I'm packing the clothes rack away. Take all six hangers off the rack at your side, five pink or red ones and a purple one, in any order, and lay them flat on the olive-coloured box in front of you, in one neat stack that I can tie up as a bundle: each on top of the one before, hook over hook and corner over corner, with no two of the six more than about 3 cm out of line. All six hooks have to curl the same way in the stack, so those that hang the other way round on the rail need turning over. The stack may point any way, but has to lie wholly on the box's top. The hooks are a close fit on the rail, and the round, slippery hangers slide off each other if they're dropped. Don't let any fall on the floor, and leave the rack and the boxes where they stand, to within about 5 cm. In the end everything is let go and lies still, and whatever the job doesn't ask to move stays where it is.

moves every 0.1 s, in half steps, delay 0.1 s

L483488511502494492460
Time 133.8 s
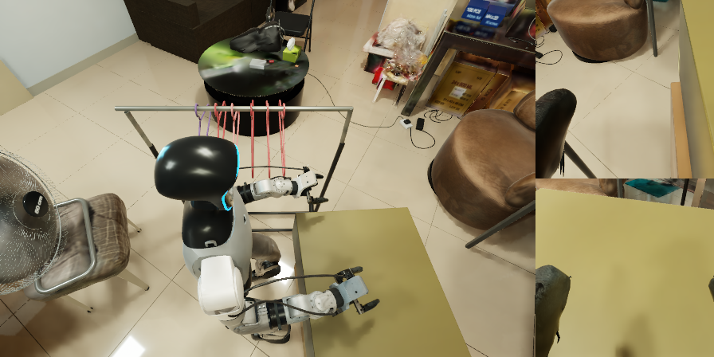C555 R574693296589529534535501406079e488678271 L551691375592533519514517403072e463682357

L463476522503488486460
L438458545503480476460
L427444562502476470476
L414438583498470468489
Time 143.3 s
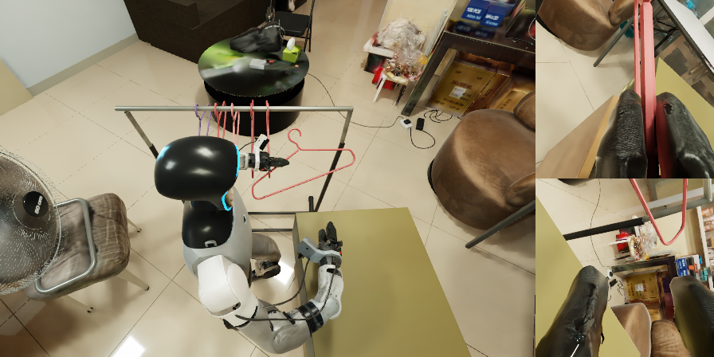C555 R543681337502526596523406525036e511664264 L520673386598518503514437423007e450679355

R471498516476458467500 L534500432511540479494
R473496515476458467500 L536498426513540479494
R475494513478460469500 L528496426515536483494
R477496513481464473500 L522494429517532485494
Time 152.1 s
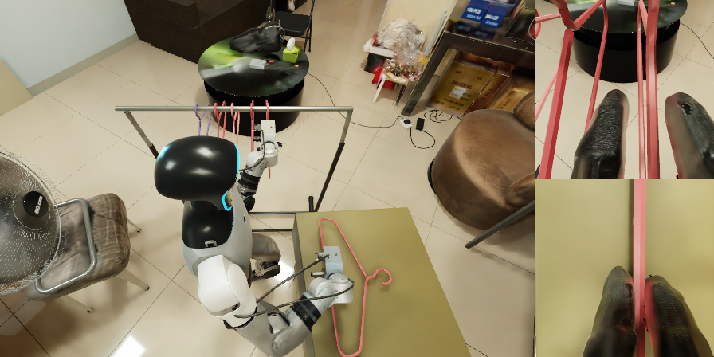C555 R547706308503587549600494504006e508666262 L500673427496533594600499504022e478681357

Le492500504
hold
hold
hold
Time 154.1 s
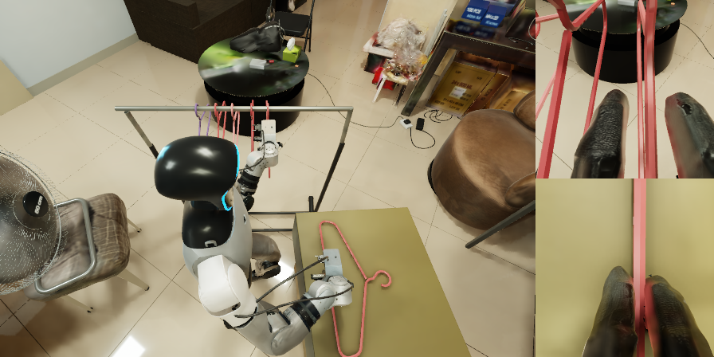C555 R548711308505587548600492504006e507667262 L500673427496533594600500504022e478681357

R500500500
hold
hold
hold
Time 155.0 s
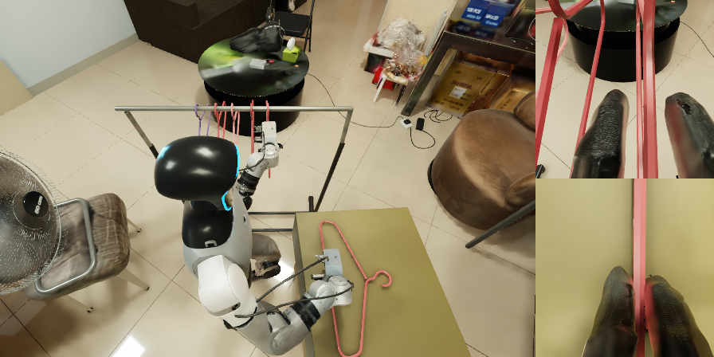C555 R548711308505587548600492503007e507666262 L500677429496534594600500504022e476682357

R500500500500498500510 L498514506
R500500500500500500507 L498516506
L498516506
L498514504
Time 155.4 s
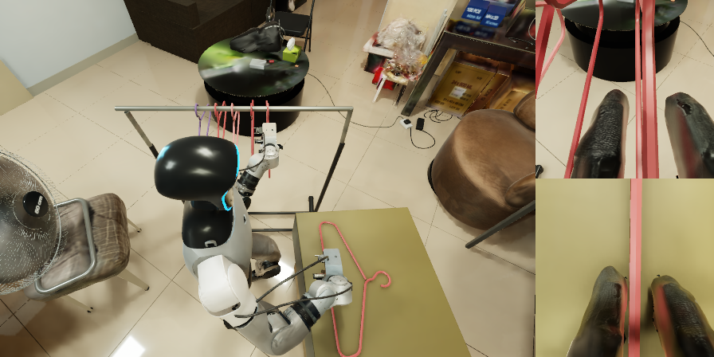C555 R548711308506587548600492503016e507666262 L500679430496533594600500504022e475682357

L498510504
L498502500500500500496
L498498498
L498496498502500502480
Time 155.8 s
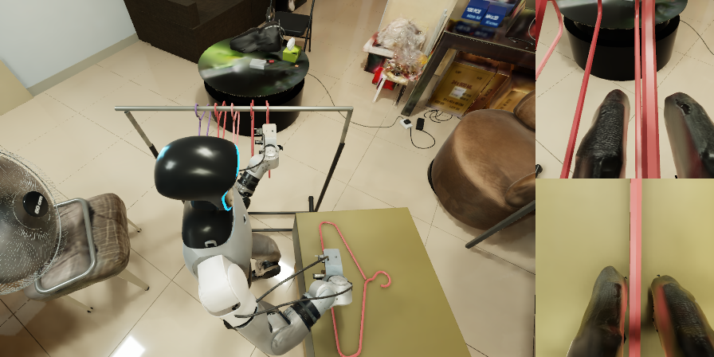C555 R548711308506587548600492503016e507666262 L500680430496534594600499504019e474682357

L498498498502500502482
L498498498500500500494
L498498498500500500494
L498498500500500500494
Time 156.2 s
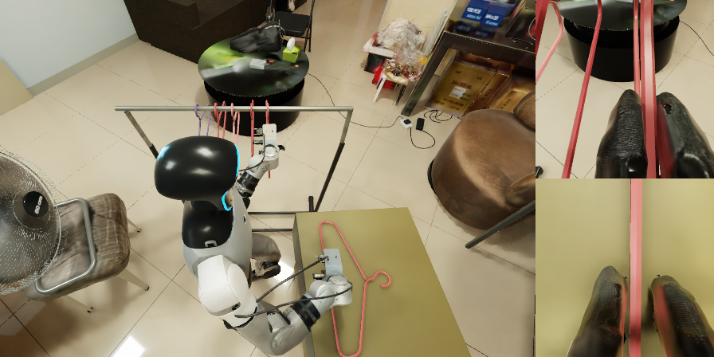C555 R548711308506587548600492503016e507666262 L500680430497533594600500503007e474682357

hold
hold
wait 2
R500490500 L500488498
R500480500 L500478498
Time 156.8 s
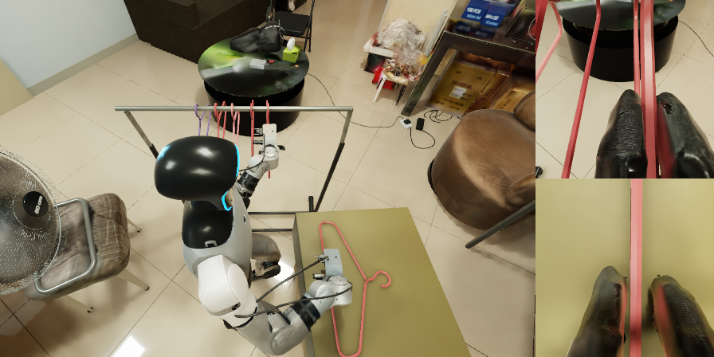C555 R548710308505587548600492503016e508666262 L501679429497533594600500503007e475682357

R500464500 L498470498
R504452500 L498470500500502500494
R506452500 L500476506
R504456500 L503474512
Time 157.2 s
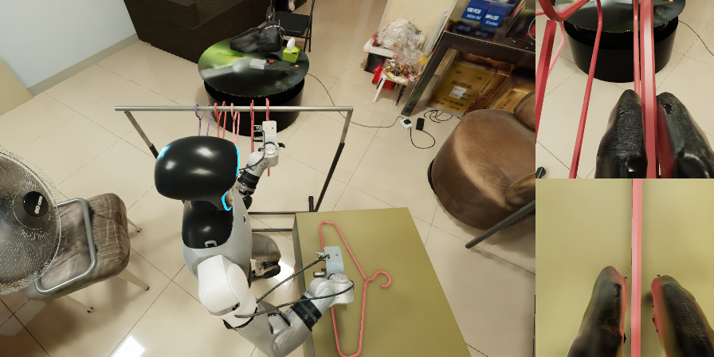C555 R548704308505587548600492504016e508665261 L500676429497534594600502502007e476681359

R504468500 L505472516
R504476502 L505476516
R504486500 L505476518
R504492498e507486490 L505478518
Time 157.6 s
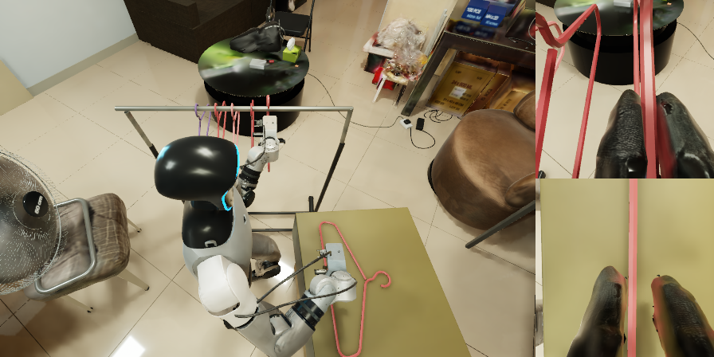C555 R548700308505587548600493503016e510663260 L501670432498532595600500502007e479679363

R506494498e507484490 L507482518
L505488516
R500498506 L509490524
R502498502 L514492529
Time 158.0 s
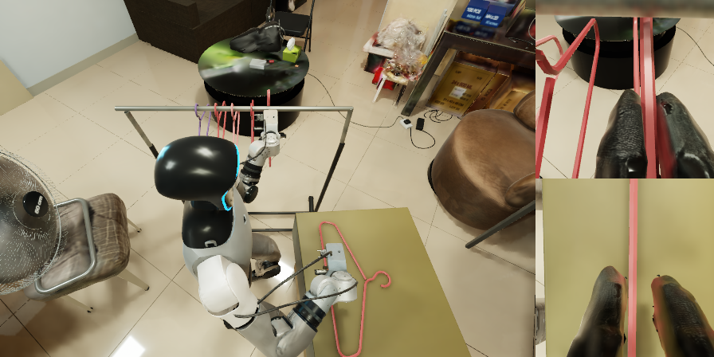C555 R548700308504587548600493504016e510662259 L502668436497533595600501503007e481677366

L526508539
L536522542
L548552537
L558568529
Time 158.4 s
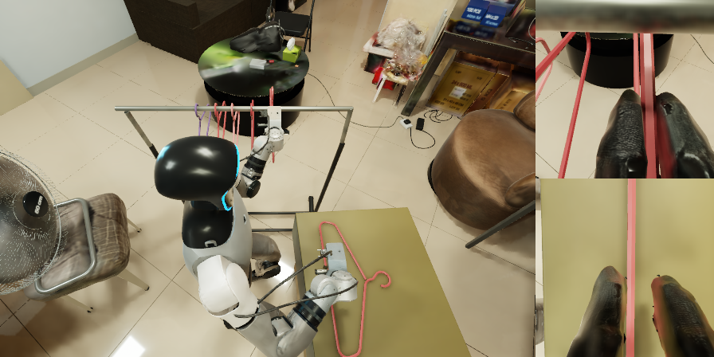C555 R548699308505587548600492504016e511662259 L507672442497534594600500503007e483676368

L556588497
L554598469
L544576432
Re504492494 L531544412
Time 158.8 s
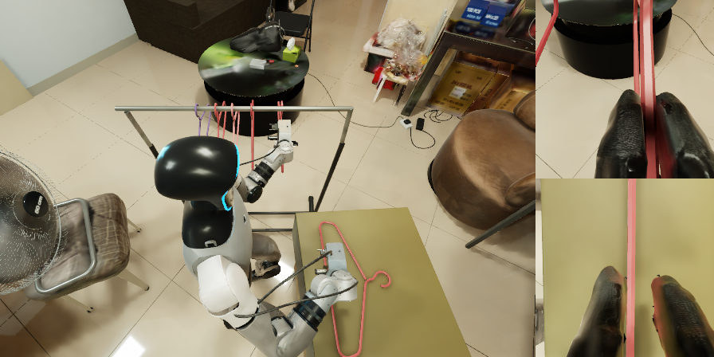C555 R548699308505587548600492503016e510662259 L516691435498536593600501502007e484678362

R500506496508498496520e489500485 L524500431508508506494
R496512494514498491520 L524476461509516512494
R492518494527498487511 L527462473511526521494
R498514492533500480500 L530468464511534527494
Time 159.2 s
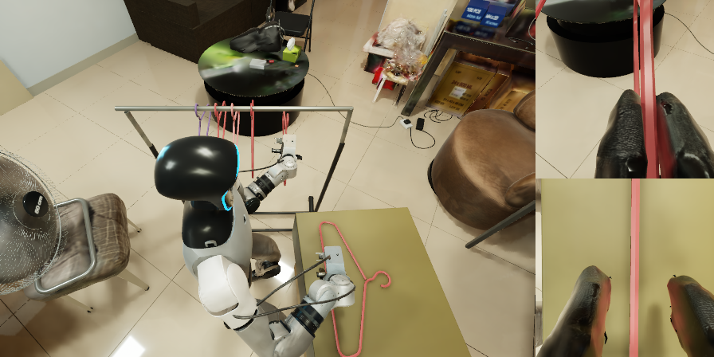C555 R547702307508584554599489503035e506663256 L519689427502533594600507495007e481680356

R499506490545504478500 L531468452518540533494
R499502486551508477500 L529470444522544535494
R501488482557512481500 L526474434530546534494
R505476480561514485500 L522480429534544530494
